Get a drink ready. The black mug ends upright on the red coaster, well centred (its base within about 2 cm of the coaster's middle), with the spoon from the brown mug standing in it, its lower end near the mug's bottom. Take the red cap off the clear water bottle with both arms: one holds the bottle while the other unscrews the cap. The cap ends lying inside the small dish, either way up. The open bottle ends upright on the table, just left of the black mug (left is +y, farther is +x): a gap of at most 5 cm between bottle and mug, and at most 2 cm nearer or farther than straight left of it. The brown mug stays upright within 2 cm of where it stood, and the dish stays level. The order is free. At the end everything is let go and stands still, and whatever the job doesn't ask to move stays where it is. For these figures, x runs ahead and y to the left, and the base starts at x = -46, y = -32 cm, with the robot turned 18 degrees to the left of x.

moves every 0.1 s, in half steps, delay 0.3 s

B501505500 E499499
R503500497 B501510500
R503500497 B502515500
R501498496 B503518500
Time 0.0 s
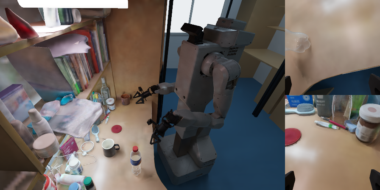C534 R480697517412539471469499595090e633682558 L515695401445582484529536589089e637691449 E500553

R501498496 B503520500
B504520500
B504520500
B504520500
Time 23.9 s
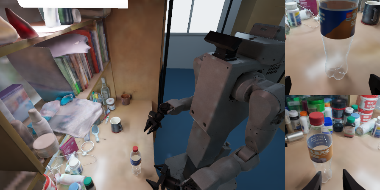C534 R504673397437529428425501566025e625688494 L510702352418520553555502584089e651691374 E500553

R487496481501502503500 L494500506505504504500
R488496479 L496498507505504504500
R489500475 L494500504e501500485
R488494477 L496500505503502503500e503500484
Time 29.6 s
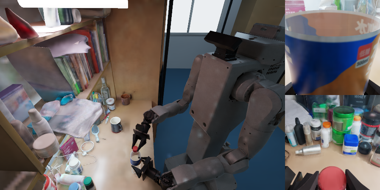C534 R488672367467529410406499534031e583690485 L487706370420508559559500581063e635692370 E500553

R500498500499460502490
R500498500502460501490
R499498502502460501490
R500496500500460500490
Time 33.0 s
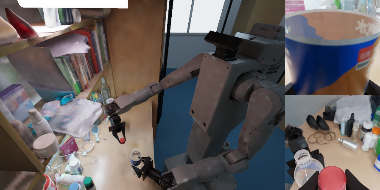C534 R470664376539534414408505460031e527658496 L487706370420508559559500581063e635692370 E500553

R454538531508538496490
R456544532508538496490
R457544530508536496490
R457544528508536496490
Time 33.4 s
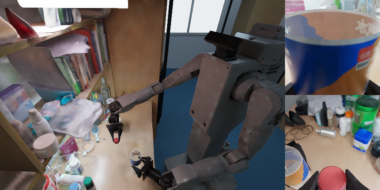C534 R459672381515539409401508487031e533661501 L487706370420508559559500581063e635692370 E500553

R457542528508538496490
R458540526508538496490
R462542521506536496490
R461540517506536496490e533534471
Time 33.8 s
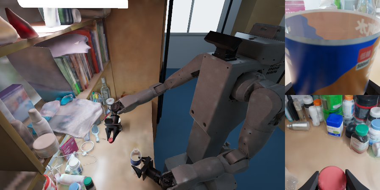C534 R448680388490544411402509515031e538665504 L487706370420508559559500581063e635692370 E500553

R463542517506536496490e533536464
R461544517506536496490
R461544517506536496490
R458544520506538494490
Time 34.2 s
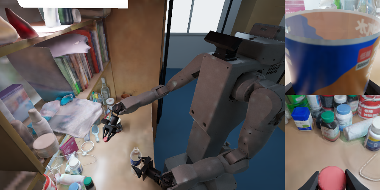C534 R437687395467548419410509543031e544669502 L487706370420508559559500581063e635692370 E500553

R458540520506538496490
R458540518506536496490
R459542516506536496490
R457544515506538496490
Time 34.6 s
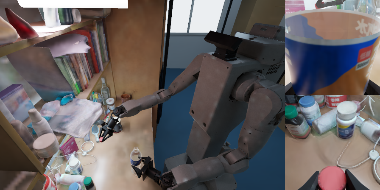C534 R426695402444554436428507569031e548675493 L487706370420508559559500581063e635692370 E500553

R457542515503538497490
R458540512504536495490
R458540514506536496490e492498434
R450534511505536497490
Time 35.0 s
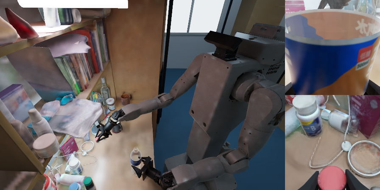C534 R417703408432557454447505585031e550678483 L487706370420508559559500581063e635692370 E500553

R446534512503536499490
R466522501501522498490
R470528490501514496490
R463534492501514498490
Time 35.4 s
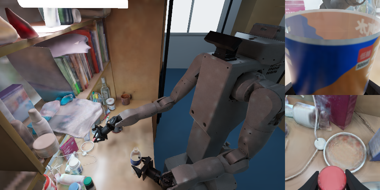C534 R408712414424561477472501596031e549678471 L487706370420508559559500581063e635692370 E500553

R456542500503516497490
R465528493501512498490
R472518489499506497490
R477514488
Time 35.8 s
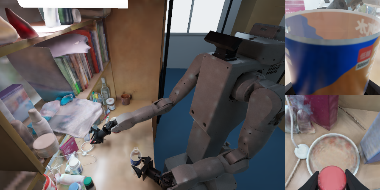C534 R401720416423562488485499599031e544674462 L487706370420508559559500581063e635692370 E500553

R480512491498502499490
R485512493
R490510491501502498490
R491508489
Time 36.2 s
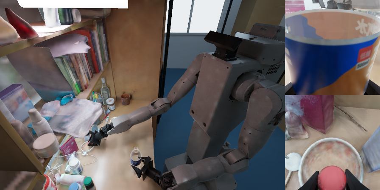C534 R395725416423563492490500599031e538668456 L487706370420508559559500581063e635692370 E500553

R489506488
R489504490
R490504491498502499490
R495500490
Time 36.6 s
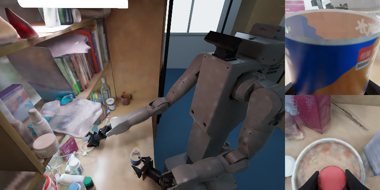C534 R394728416424564494491499600031e535666454 L487706370420508559559500581063e635692370 E500553

R497496489
R501496492
R500496494
R499498496
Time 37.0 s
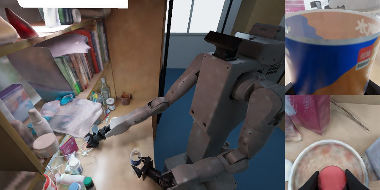C534 R393729415424564494492499600031e533663452 L487706370420508559559500581063e635692370 E500553

R500498494
R500496494
R499496496
hold
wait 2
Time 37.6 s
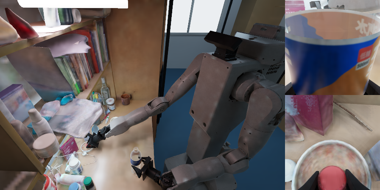C534 R393729415424564494492499600031e533663451 L487706370420508559559500581063e635692370 E500553

R500500500500500500515
R500500500500500500515
R500500500500500500513
hold
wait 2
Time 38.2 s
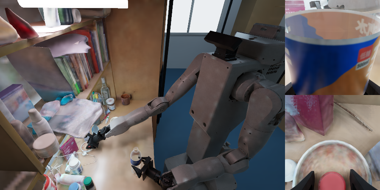C534 R393729415424564494492500600043e533664451 L487706370420508559559500581063e635692370 E500553

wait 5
R520474502501500503492
R539448502501500504492
R561436507498502506495
R555474518
R563472525501506504500
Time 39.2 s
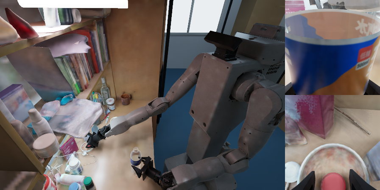C534 R394723413422563494492499600038e536666452 L487706370420508559559500581063e635692370 E500553

R581454530500512506500
R594430528496518511500
R603442532495522509500
R610452525496522507500
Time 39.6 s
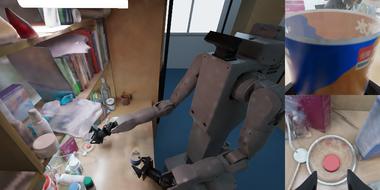C534 R404714417420560497496499600036e549676458 L487706370420508559559500581063e635692370 E500553

R593466524496518507500
R574476530496514507500
R560478543496516505500
R538486533499512504500
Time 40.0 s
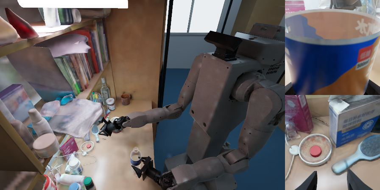C534 R422700424416554509512502599036e567685459 L487706370420508559559500581063e635692370 E500553

R536488533499510504500
R543488537496510505500
R552486553496516507500
R538498540499512504500
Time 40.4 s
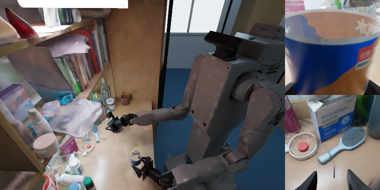C534 R432695432415551517522504598036e580689459 L487706370420508559559500581063e635692370 E500553

R532502538499510502500
R535498549499512504500e545504491
R540490564498516508500e554504490
R533502542497510503500
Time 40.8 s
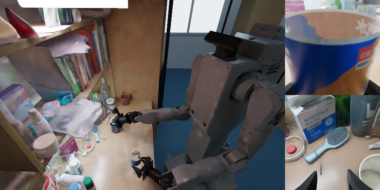C534 R439693440415548523530506595036e587690460 L487706370420508559559500581063e635692370 E500553

R529506535497508503500
R528502551498510506500
R532498569498514506500
R526506550499510502500e532502500
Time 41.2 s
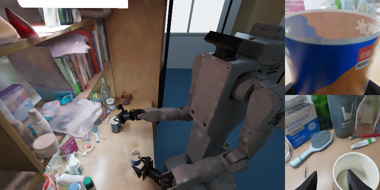C534 R445691451416545530538509592036e594691460 L487706370420508559559500581063e635692370 E500553

R526506544499510502500e531500495
R528502549496512505500
R533500561496514507500
R524506548499508504500
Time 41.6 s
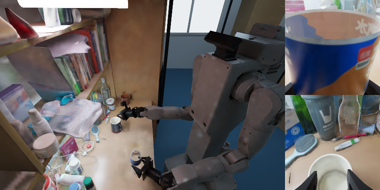C534 R450692463418542537546511588036e600692461 L487706370420508559559500581063e635692370 E500553

R523508545499508502500
R526502550499510504500
R530498569498514508500
R524502550499510504500
